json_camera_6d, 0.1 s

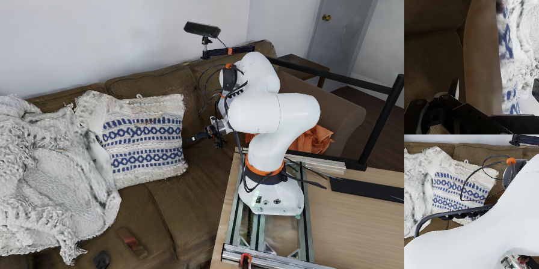R -83 36 1461, -93 35 -10, 9 -3 -100, 88. Camera 1041, 0 -80 -59
{"arm": {"position": [-0.083, 0.036, 1.461], "rotation": [0.351, 0.936, 0.002, 0.093, -0.033, -0.995], "gripper": 0.088}}

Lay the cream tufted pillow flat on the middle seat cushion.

{"arm": {"position": [-0.095, 0.033, 1.456], "rotation": [0.415, 0.904, 0.099, 0.240, -0.004, -0.971], "gripper": 0.088}}
